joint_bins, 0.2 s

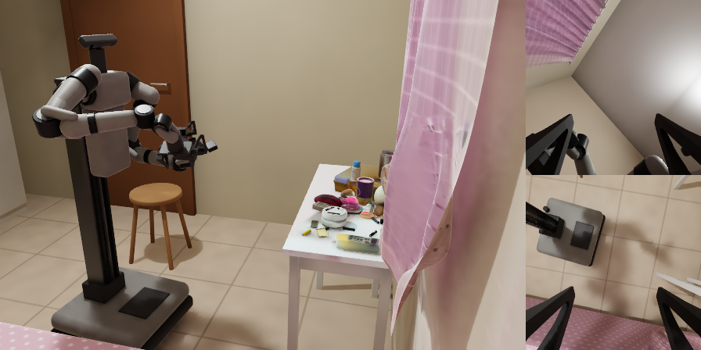R joints -30 62 -29 -128 0 24 -83, 449 -124 224, -12 41 -91, 96 28 -1, 89. L joints 37 10 -5 -124 90 33 -67, 403 88 303, 38 -17 91, -72 55 41, 89. Torso joints 627. Base. Camera 1260 -1390 728, -34 88 -34, 93 36 0

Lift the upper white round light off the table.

128 128 128 128 128 128 128 252 128 128 128 128 128 128 128 253 128 132 129 128
